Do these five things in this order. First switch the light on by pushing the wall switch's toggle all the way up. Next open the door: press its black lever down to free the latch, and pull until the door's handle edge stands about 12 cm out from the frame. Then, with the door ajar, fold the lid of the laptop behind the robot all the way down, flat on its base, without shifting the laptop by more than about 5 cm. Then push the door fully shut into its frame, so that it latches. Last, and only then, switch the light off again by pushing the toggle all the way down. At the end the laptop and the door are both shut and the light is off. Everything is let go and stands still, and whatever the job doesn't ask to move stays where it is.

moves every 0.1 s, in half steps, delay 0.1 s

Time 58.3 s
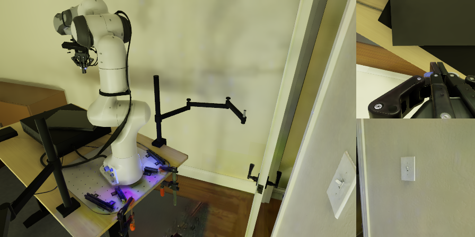C528 R359592570492600500401492506001e431522469

R574508542508510490500e508498496
R624514567512516482500e514498494
R677518587518522472500e518496492
R727520598522526466500e522494488
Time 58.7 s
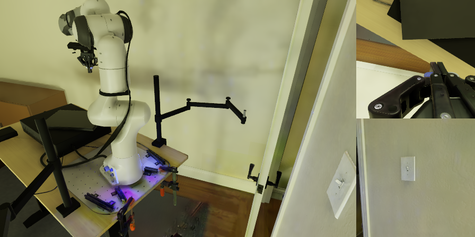C528 R370592576497600503401496511001e432522469

R773516600524530460500e526494482
R706510565520522470500e518494480
R732502554520524464500e518492474
R770496540520526456500e518490468
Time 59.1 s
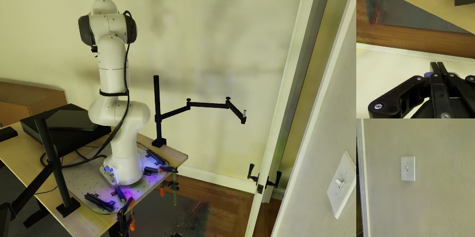C528 R406595590514599509404511525001e436522470

R714492525518520462500e512492468
R760490512518526458500e514490466
R802484490516528450500e514490464
R738486484514522460500e508492466
